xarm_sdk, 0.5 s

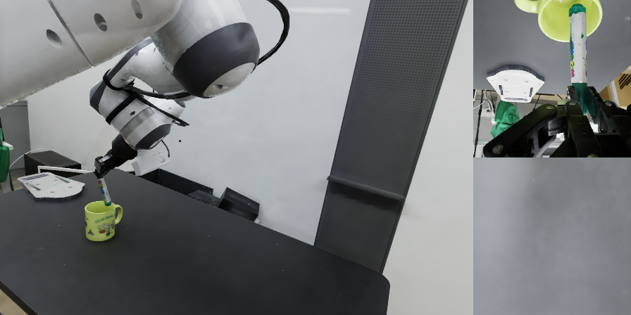R 527 347 213, -10 66 -74, -99 -14 1, 16. Camera -29 -363 549, 86 43 -28, 47 -87 13
arm.set_servo_cartesian([527.4, 346.8, 212.9, 179.0, 41.8, -82.6])
arm.set_gripper_position(157)

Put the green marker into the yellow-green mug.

arm.set_servo_cartesian([522.8, 359.3, 225.1, 179.9, 45.1, -78.9])
arm.set_gripper_position(0)
